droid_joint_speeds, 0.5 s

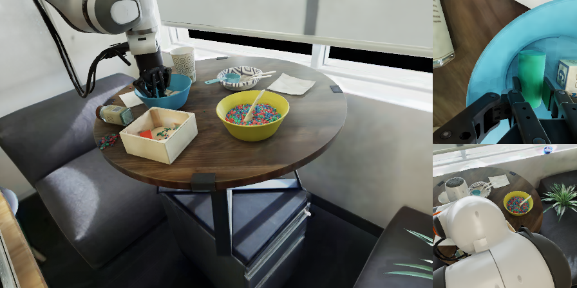R joints -5 19 13 -117 -4 135 90, 586 83 28, -2 3 -100, 98 18 -1, 28. Camera 235 -583 379, 52 62 -60, 71 -70 -10

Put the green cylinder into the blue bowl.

[0.00, 0.01, 0.00, 0.01, -0.01, 0.00, 0.01, 1.00]
